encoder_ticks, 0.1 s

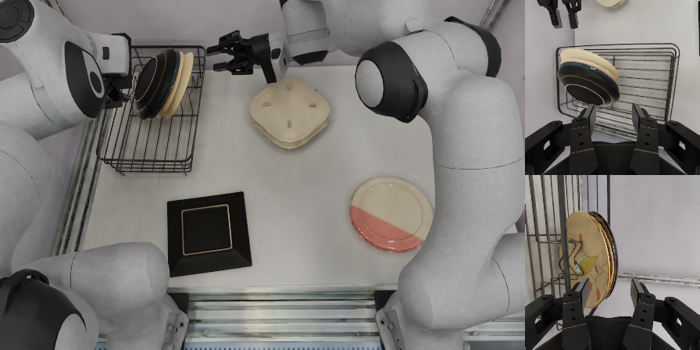R joints 14 45 11 -90 90 119 92, 632 157 194, 0 98 -22, 1 22 98, 48. L joints 12 -40 -7 -160 -18 144 63, 423 323 336, 44 -7 -89, -90 -1 -44, 42. Camera -154 5 973, 48 3 -87, -1 -100 -4
2203,2564,2172,1027,3075,3403,3094,48,2179,1592,1963,232,1839,3692,2759,42

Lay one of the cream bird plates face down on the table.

2204,2563,2173,1031,3078,3409,3098,48,2179,1592,1963,232,1839,3692,2759,42
